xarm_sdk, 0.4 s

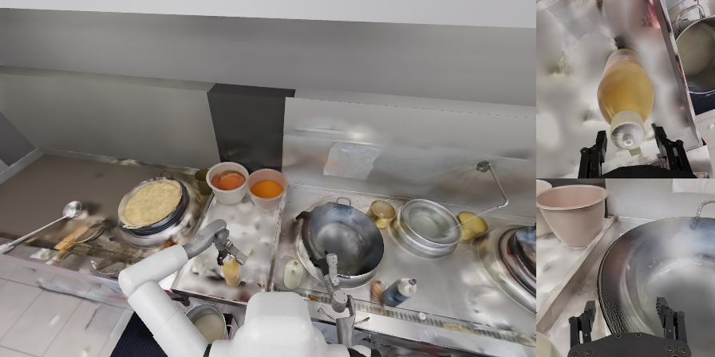R 468 -221 242, 95 16 -26, 17 -99 1, 72. L 421 258 260, 0 1 -100, -88 48 1, 58. Camera -52 33 1324, 70 2 -71, 3 -100 0
right.set_servo_cartesian([467.7, -221.1, 242.0, 177.8, -75.1, 11.7])
right.set_gripper_position(850)
left.set_servo_cartesian([420.8, 258.3, 260.1, 179.6, 0.3, -118.4])
left.set_gripper_position(677)

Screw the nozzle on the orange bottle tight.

left.set_servo_cartesian([417.8, 248.1, 261.7, 180.1, 0.1, -116.8])
left.set_gripper_position(683)
